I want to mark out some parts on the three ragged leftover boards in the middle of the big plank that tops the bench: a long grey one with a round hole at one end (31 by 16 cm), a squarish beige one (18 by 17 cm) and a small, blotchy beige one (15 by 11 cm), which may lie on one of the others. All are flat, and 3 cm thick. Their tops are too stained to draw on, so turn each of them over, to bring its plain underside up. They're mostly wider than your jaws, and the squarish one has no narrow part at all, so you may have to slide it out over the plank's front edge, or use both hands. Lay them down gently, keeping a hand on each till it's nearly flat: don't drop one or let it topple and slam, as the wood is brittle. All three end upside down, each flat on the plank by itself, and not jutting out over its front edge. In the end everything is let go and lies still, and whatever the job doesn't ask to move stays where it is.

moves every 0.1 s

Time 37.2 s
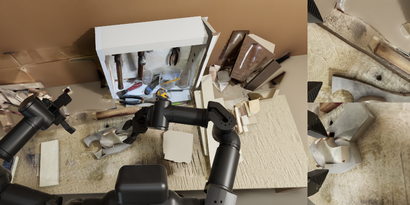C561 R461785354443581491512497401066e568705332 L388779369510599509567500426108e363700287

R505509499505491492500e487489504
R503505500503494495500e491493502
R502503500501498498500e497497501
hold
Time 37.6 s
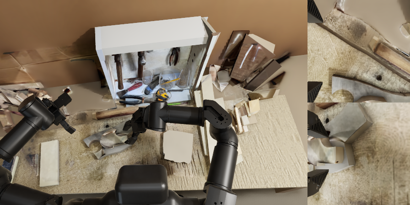C561 R462787355448585490519500402066e565702333 L388779369510599509567500426108e363700287

hold
hold
hold
R498504499
R498508499500499500500
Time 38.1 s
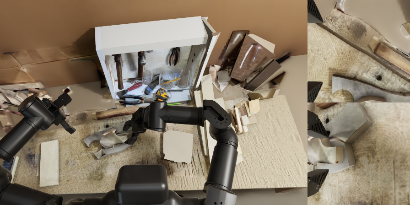C561 R462787355448585490519500402066e565702333 L388779369510599509567500426108e363700287

R498508498
R499509498
R499509499
R500510499500499500500
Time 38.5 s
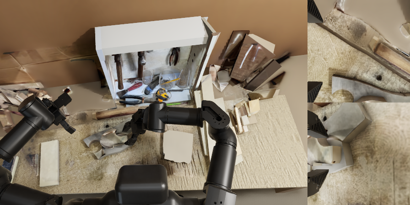C561 R462790354448585490520500402066e564704333 L388779369510599509567500426108e363700287

R500509499
R500509499
R500508499
R500507499
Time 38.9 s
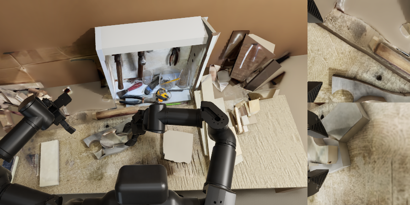C561 R462793354448585490520500402066e564705333 L388779369510599509567500426108e363700287

R500505500
R500505500
R500506500
R500506499
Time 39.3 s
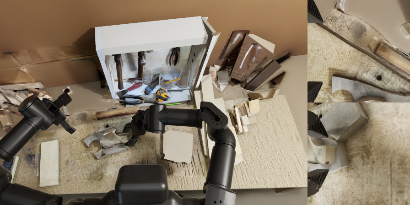C561 R462795354448585489520500402066e563706333 L388779369510599509567500426108e363700287

R500505499
R500505499
R500505500
R500504500
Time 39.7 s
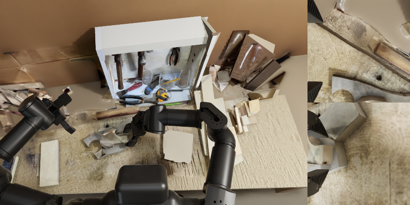C561 R462796354448585490520500402066e563707333 L388779369510599509567500426108e363700287

R500503500
R500504499
R500504499
R500504499
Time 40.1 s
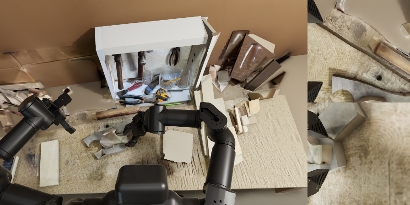C561 R462797354448585489520500402066e563707333 L388779369510599509567500426108e363700287

R499504500
R500505500
R500504500
R500504500
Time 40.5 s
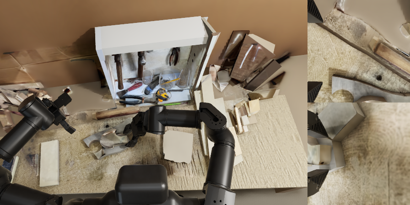C561 R462798354448585489520500402066e563708333 L388779369510599509567500426108e363700287

R500504500
R500504499500500500493
R500502499500500500493
R500501499500500500486
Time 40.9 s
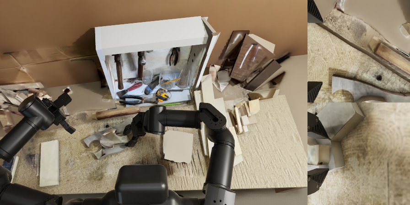C561 R462798354448585490520500402060e563708333 L388779369510599509567500426108e363700287

R500501499500500500486
R500501499500500500486
R500501500499500500486
R500501500500500500486
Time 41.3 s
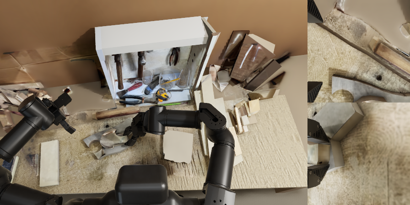C561 R462799354448585489520500402043e563708333 L388779369510599509567500426108e363700287

R500500501500500500486
R500500500500500500486
R500500500500500500493
R500500500500500500493
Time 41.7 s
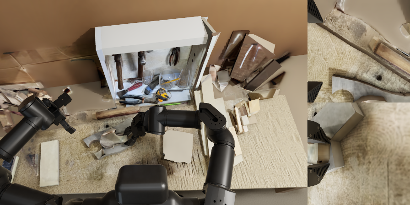C561 R462799354448585489520500402041e563708333 L388779369510599509567500426108e363700287

R500500500500500500493
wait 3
R500494500500506500490
R500488500500512500490
R499489499500508501490
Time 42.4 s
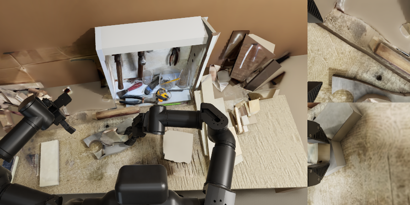C561 R462797354448585495511500401041e564708333 L388779369510599509567500426108e363700287

R498494498500509501490
R499498499500516500490
R498498496499519501490
R497497495499518502490
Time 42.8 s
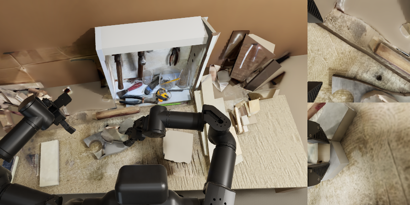C561 R462796354448585507488501401041e566712332 L388779369510599509567500426108e363700287

R498498495499518501490
R498498495499518501490
R498498493499518501490
R499499493499519501490
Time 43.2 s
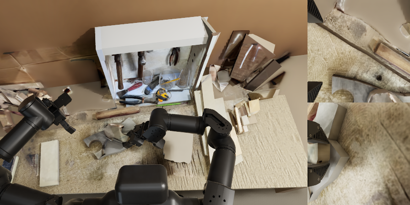C561 R462796353452585521462501408041e567719330 L388779369510599509567500426108e363700287

R498498493499519501490
R499499492499519501490
R498499491500518501490
R499500490499518501490
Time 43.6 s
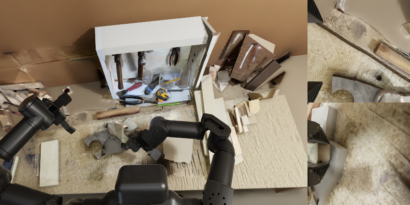C561 R463796351459585534438501422041e568726328 L388779369510599509567500426108e363700287

R499500490499518501490
R499500490499519501490
R497499488499519501490
R497499487499518501490
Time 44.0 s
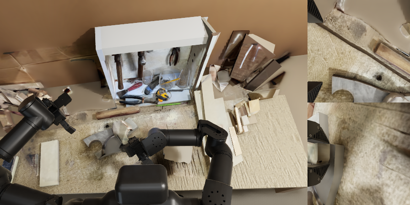C561 R463796348470585544418501443041e566733325 L388779369510599509567500426108e363700287

R497499487499518501490
R497500487499518501490
R497496487496517500490
R497493487492516499490
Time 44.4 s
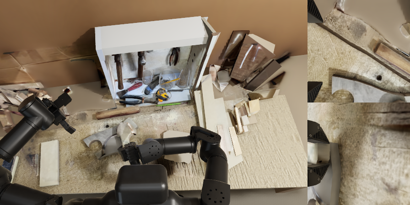C561 R464795344484587547406501466041e561740323 L388779369510599509567500426108e363700287

R497490490491516499490e481494507
R498490491492517499490e482489510
R499487494491515498490
R498487493488513500490
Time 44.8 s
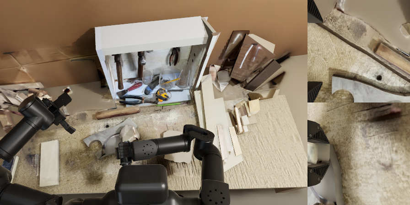C561 R464792339496593536401500488041e555738325 L388779369510599509567500426108e363700287

R498485495488514501490e490485509
R499486494487514500490e492477512
R500486495487513500490
R500486496488514500490
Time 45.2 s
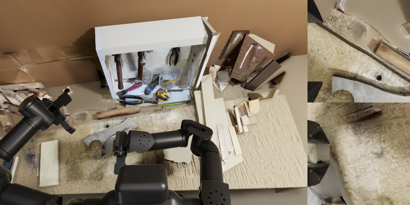C561 R464787336501598517400499508041e552733328 L388779369510599509567500426108e363700287

R500487494487514502490e499483507
R500487494488513503490
R501487497488514504490
R500487495487514504490e506490503
